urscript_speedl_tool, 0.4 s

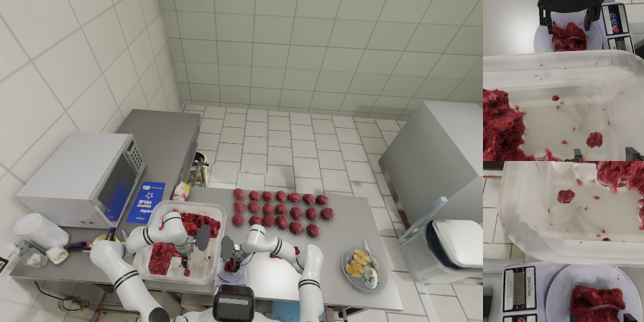R -13 1110 333, -25 97 2, 5 0 100, 58. L -209 1027 325, 0 100 0, -13 0 -99, 56. Camera 1200, 1 76 65, 100 -2 0

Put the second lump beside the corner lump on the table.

speedl(in_tool([0.002, -0.001, 0.071, 0.00, 0.00, 0.00]), a=5) # right
rq_move(29) # right
speedl(in_tool([0.000, 0.000, 0.000, 0.00, 0.00, 0.00]), a=5) # left
rq_move(30) # left
